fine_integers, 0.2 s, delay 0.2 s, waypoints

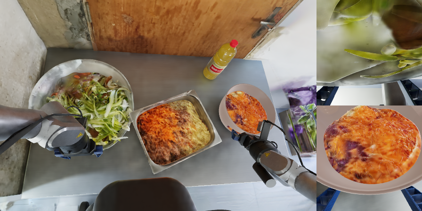R 318 -558 75, 60 -17 -78, -29 -96 -1, 101. L 243 163 84, -18 -1 -98, 3 -100 0, 101. Camera 151 -2 886, 35 -17 -92, -6 -99 16
31754,-55803,7501,28514,-4242,10105,10100,24268,16289,8390,31237,397,-2883,10100

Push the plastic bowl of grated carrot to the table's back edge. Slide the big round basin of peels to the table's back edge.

34422,-56919,7704,28291,-4344,10476,10057,25768,16333,8330,31256,396,-2648,10100
